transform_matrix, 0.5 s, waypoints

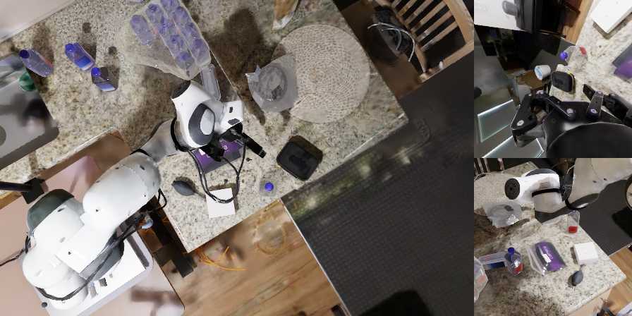R 644 -29 295, 31 -67 -67, -18 65 -74, 88. Camera 506 -128 1570, 6 9 -99, 84 -55 0
matrix: -0.935 -0.180 0.306 0.644 -0.347 0.652 -0.675 -0.029 -0.078 -0.737 -0.672 0.295; gripper: 0.088

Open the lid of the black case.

matrix: -0.936 -0.175 0.305 0.756 -0.352 0.489 -0.798 -0.042 -0.009 -0.855 -0.519 0.235
